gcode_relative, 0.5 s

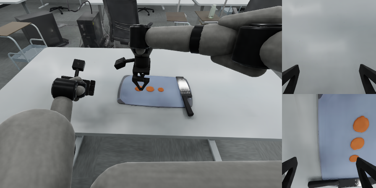R 540 50 141, 0 0 -100, 100 -9 0, 89. L 558 335 102, 76 16 -63, 1 -97 -23, 90. Base. Camera 64 60 548, 70 -1 -72, -1 -100 0

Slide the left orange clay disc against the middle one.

T1 G91 G1 X0.0 Y0.0 Z0.0 A0.0 B0.0 C0.0 S90.0
T2 G91 G1 X0.0 Y0.0 Z0.0 A0.0 B0.0 C0.0 S89.4
M100 (base) 24.3 6.7 0.0
